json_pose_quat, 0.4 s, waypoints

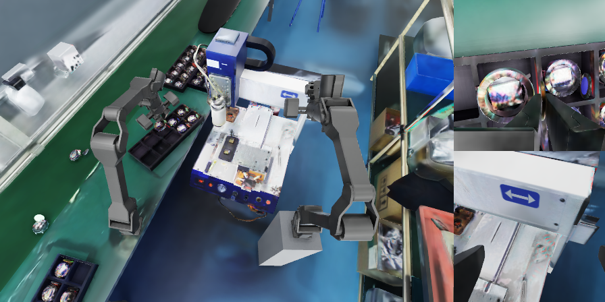R 354 -309 283, 76 0 -65, -1 -100 0, 86. L 446 251 92, 23 4 -97, 73 -67 15, 1. Camera -184 -42 875, 51 1 -86, 2 -100 0
{"right": {"position": [0.354, -0.309, 0.283], "rotation": [0.001, 0.907, -0.004, 0.420], "gripper": 0.086}, "left": {"position": [0.446, 0.251, 0.092], "rotation": [0.030, 0.906, 0.407, 0.112], "gripper": 0.001}}

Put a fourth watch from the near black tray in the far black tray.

{"left": {"position": [0.390, 0.390, 0.104], "rotation": [0.021, 0.888, 0.445, 0.111], "gripper": 0.000}}
